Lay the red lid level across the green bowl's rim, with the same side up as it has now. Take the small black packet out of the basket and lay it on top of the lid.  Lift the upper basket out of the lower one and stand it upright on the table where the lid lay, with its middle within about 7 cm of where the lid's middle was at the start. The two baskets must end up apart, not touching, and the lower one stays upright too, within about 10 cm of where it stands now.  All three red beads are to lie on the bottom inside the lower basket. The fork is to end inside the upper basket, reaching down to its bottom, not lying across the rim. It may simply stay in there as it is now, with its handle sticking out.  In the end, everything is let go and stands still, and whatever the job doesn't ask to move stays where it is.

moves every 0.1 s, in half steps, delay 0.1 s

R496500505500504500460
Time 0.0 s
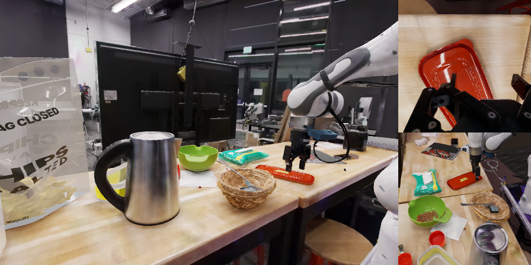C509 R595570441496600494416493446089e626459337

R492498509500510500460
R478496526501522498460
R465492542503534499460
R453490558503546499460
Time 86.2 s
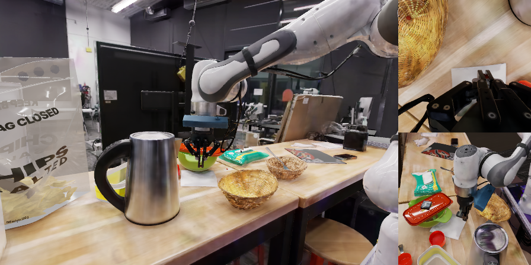C509 R499559419499600500400499506008e597460356

R501506498
R499506497
R499506497
R499506497
R500506500
R500504500
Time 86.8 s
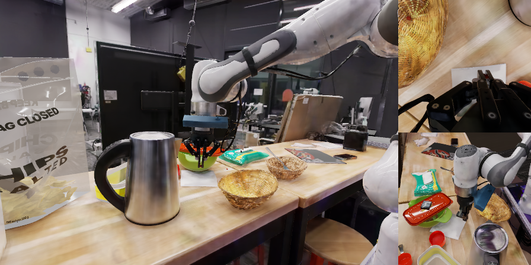C509 R500560419499600500400499506008e597460356

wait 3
R509502495
R520502489
R545500476
R571494467
R577490468506500501493
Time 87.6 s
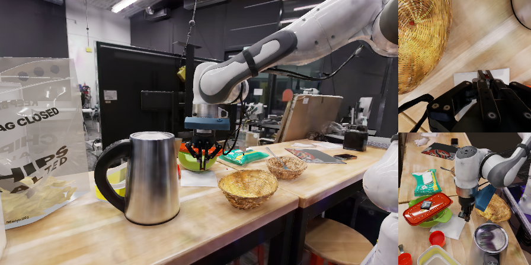C509 R503562416499600496400500506008e598459352

R588486466509500499493
R594484462509500499493
R599486457509498499493
R578486464508498501493
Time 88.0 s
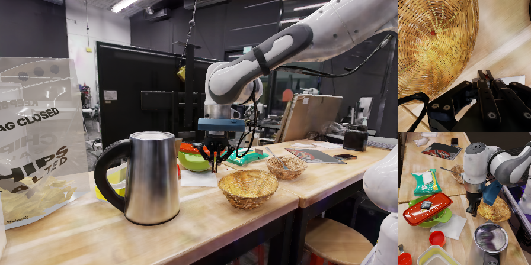C509 R514561411500600497400500506008e602459339

R580488460508498501493
R583492457506498501493
R592496452
R573494462
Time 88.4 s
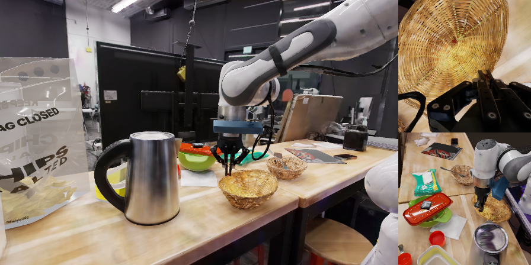C509 R525562405501600498400501506008e607460327

R569506460
R567516461
R556516465
R543526475
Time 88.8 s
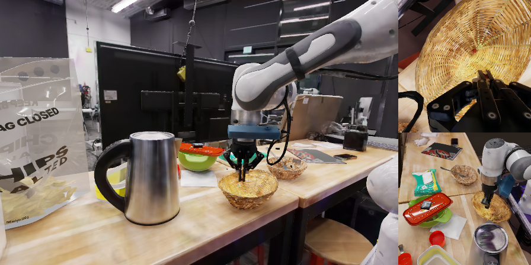C509 R535565400502600499400502506008e612462318

R529528482505498504493
R518532488504498506493
R512528492504498506493
R504524495504498506493
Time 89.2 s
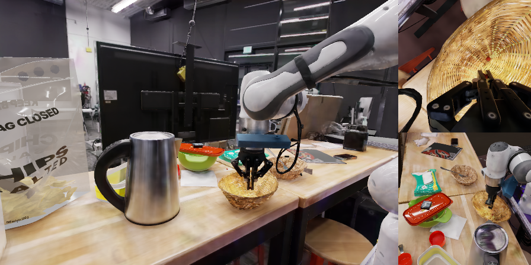C509 R539570398502600498400502507008e614464315

R499518497504496506493
R494516498504496506493
R492512499505496504493
R490514498505496504493
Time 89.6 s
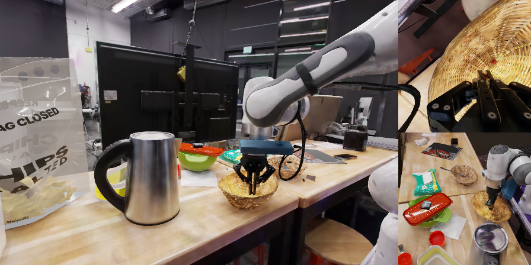C509 R541573398502600499400502507008e614464315

R487516499505496504493
R487516499502496505493
R486510498
R486506498
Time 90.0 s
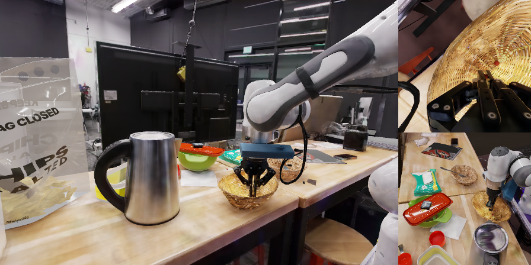C509 R541576398501600499400501507008e614464315

R486502498
R486500498
R486500498503496503517
R486500498503496503517
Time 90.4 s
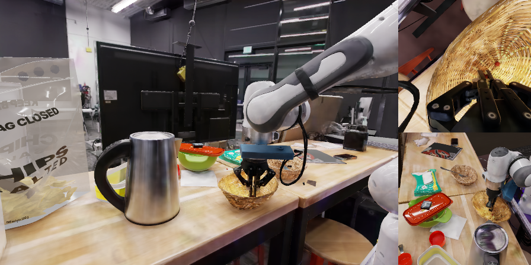C509 R540576398501600499400501507008e614463316

R490500498503498503516
R494500499501500503508
hold
hold
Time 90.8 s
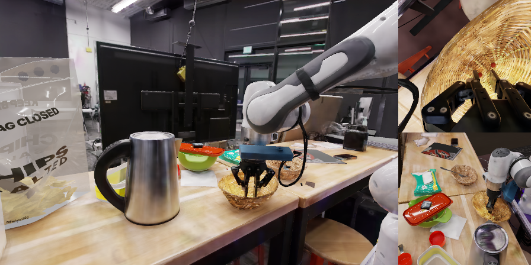C509 R539576398500600501400500505024e614463316

hold
hold
hold
hold
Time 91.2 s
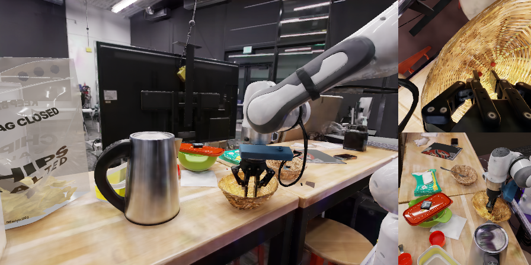C509 R539576398499600500400499506024e614463316

hold
R500488500
R500476500
R499442502
R499408506
R501388522496506498500
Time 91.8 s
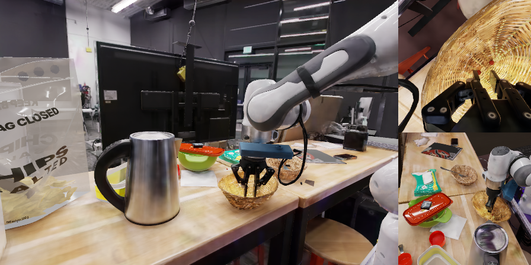C509 R538572398498600500400498507024e615463316

R505382539493510497500
R509406565491516496510
R512432583487520495510
R511456592483522493508
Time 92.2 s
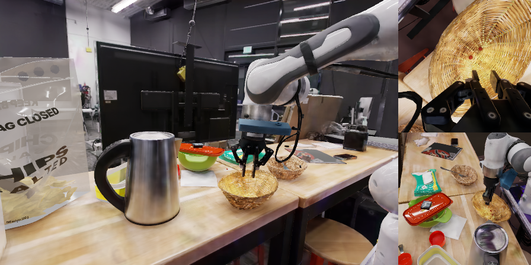C509 R538558405494600497401495512035e615463317

R509474597482524492500
R504484602479526493500
R504488604479526493500
R503490575483520493500
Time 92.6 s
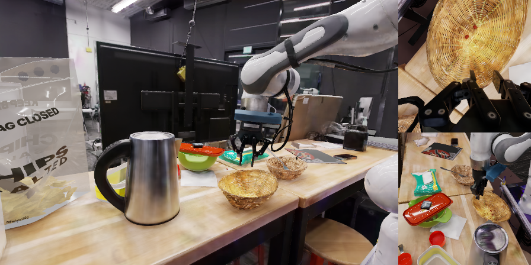C509 R538555419493599491403495524035e610460328

R502490577483520495500
R504490582484522496500
R506486594482524497500
R508488573484518496500
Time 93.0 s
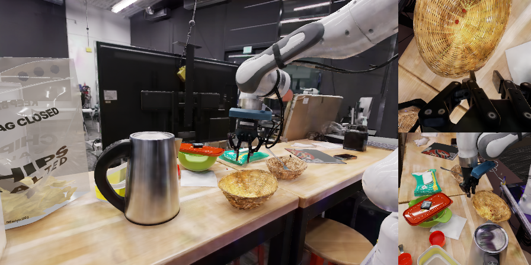C509 R538556430490598485406495535035e606458341

R508490577484518497500
R508490584484520497500
R507488595484524497500
R508488573486518496500
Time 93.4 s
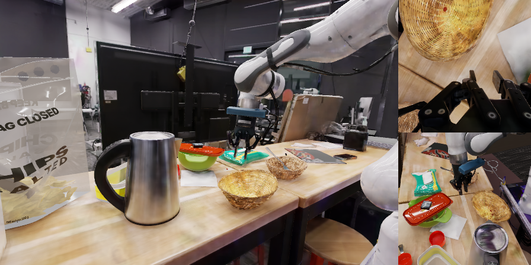C509 R538556441486597481410495544035e605458353

R508488577486518498500
R508488584483520499500
R509488595482522501500
R509488576486516498500
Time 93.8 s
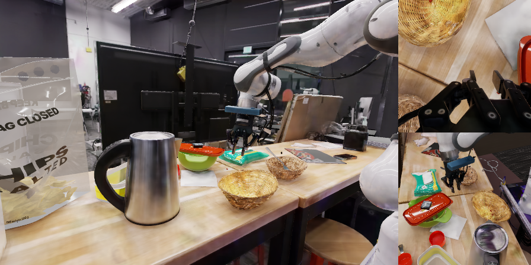C509 R538555452481595477415496553035e604460364

R506496579485518500500
R502500581484520502500
R501502590483522504500
R497518584483522504500
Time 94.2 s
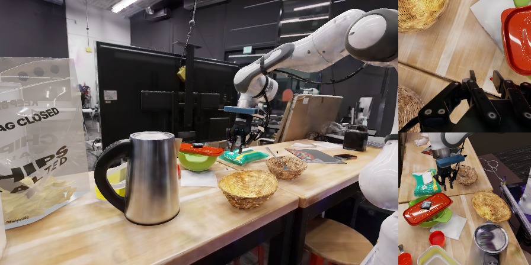C509 R537557463476594474421496561035e604464376

R491530572483520504500
R490524550486514503500
R487526531490510502500
R485524520493508501500
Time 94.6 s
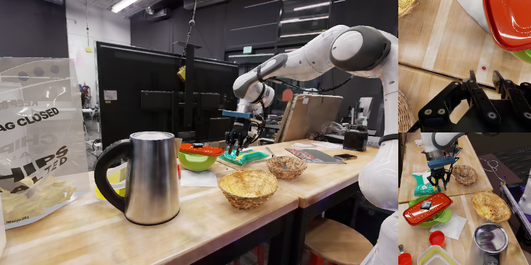C509 R536564471473592471425499566035e604468385

R486522513495508502500
R485520511497506501500
R485516509497506501500
R488510508
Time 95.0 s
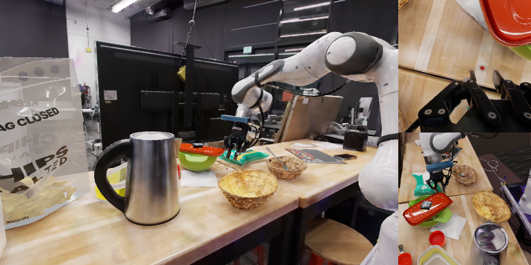C509 R535568472472591470426499567035e603470389

R489508506
R491506505
R490508502
R491508501
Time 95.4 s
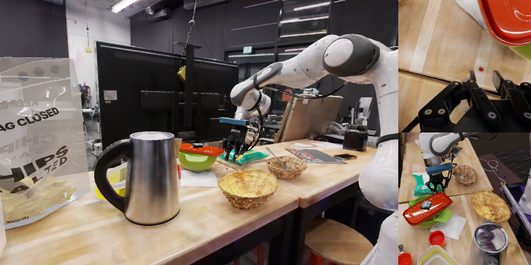C509 R533571472471591469426499567035e603471390

R494504499
hold
hold
R502494501
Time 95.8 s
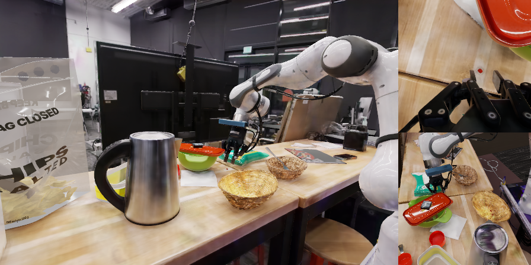C509 R532572472471591469426499567035e602471391

R502494501
R502494501
R503494499
R503494499
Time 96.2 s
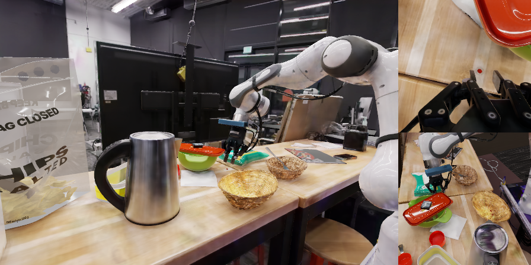C509 R532572472471591470427500568035e602471391

R504496500
R504496500
R504496500
R503496499
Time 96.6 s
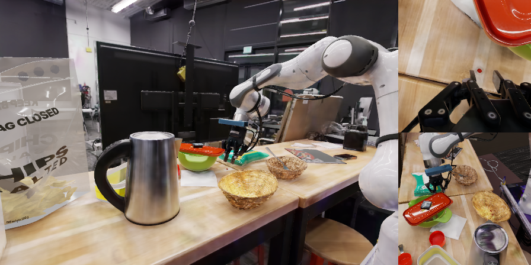C509 R532572472471591470428500569035e603471391

hold
hold
hold
hold
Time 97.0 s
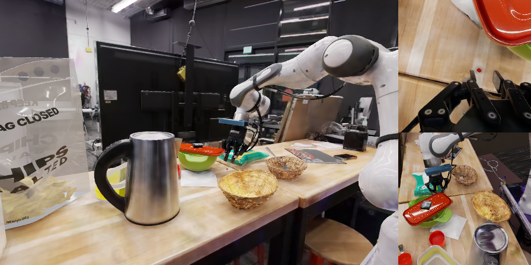C509 R532571472471591470428499569035e603471390

hold
R502502496
R499512493
R496522490
R492528488
R491530492
R489528495
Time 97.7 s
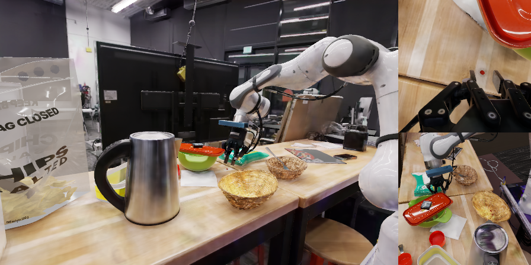C509 R532574470471591469427500569035e603471390

R490520498
R488516502
R488516502
R488518503
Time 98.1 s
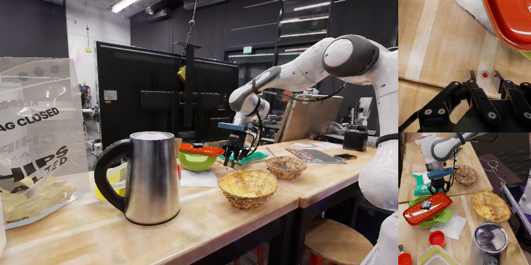C509 R532576469471591469427501569035e603471390

R488518502
R486518503
R486518503
R487516505
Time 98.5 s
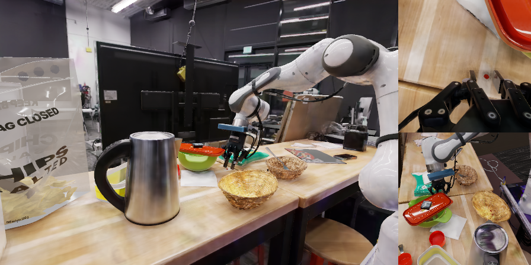C509 R532578468471591469428501569035e602471390

R487514505
R489512506
R488510508
R488510508
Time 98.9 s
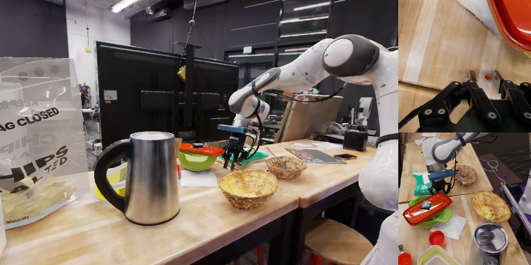C509 R532578468471591469428501569035e602471390

R488508508
R489508506
R493508506
R497504507
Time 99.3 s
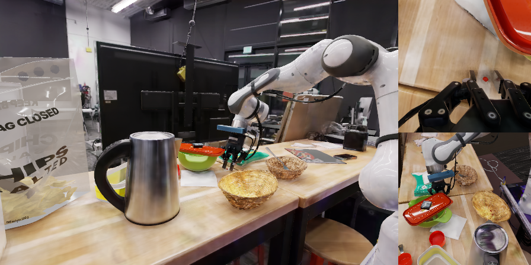C509 R530579468471591470428500569035e602471391

R499504506
R499504506
R500504504
R500504504
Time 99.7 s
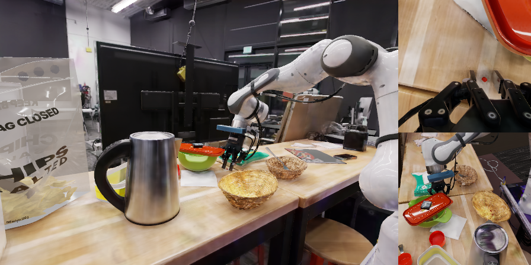C509 R530579469471591470428499569035e602472391

R501504503
R501504503
hold
hold
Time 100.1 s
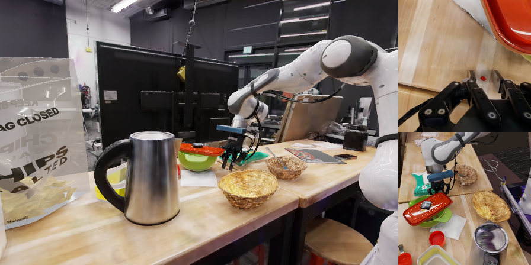C509 R530579469470591470428499569035e602472391

R501504498
R501504498
R501504498
R501504498
R501504498
R501502498
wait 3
R501502498500498500465
R501502498500498500465
R501502498500500500468
R503502499501500498478
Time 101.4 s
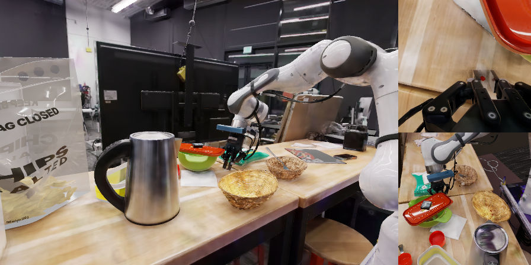C509 R530579469470591470427499569012e602472391

R503504499501500498488
R503504497499500497493
R503504497499500497493
R503504497499500497493
R503504497
R503504497
R503504497
R503504497
R506494501
R509486504
R519458512
R527432523
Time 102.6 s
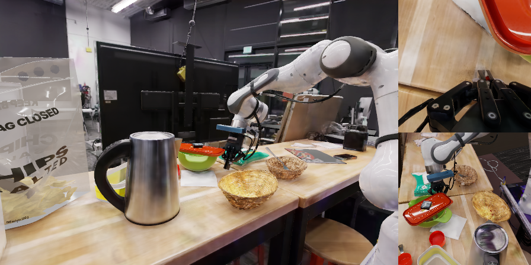C509 R530579470470591470427499569008e602472391

R533406529
R534388532
R531398524
R529412514
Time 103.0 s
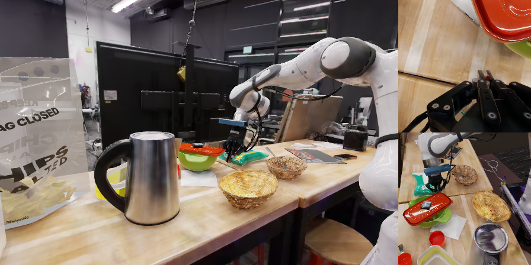C509 R533569475470590469427499569008e602472392

R523436503
R519454497
R516464494
R516466494
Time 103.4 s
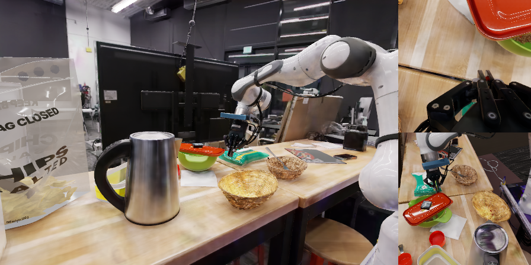C509 R534565476470590469427499568008e603472391

R516466494
R516466494
R514470493
R509478493
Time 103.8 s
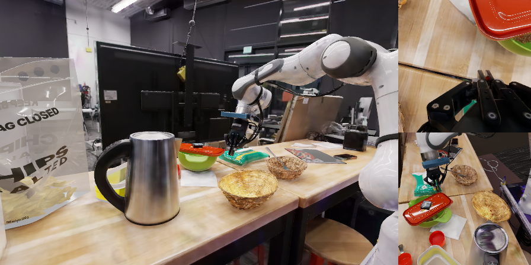C509 R536562476471591469427499568008e603471391

R502488494
R500498496
R497504497
R499506497
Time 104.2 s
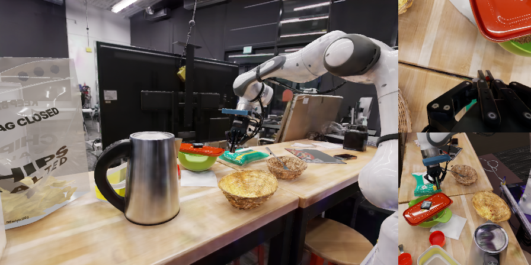C509 R536560475471591470427500568008e604471390

R501506498
R501506498
R500506500
hold
